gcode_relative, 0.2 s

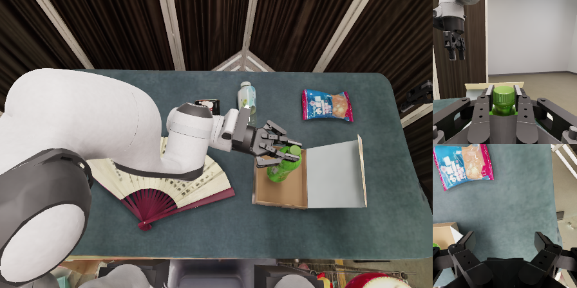R 508 -540 255, -6 11 -99, -19 -98 -9, 85. L 380 -192 242, -21 -98 1, -98 21 2, 28. Camera 147 -4 846, 37 1 -93, 6 -100 1

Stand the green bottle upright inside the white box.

T2 G91 G1 X-0.5 Y0.3 Z-10.6 A0.0 B0.0 C0.0 S0.0
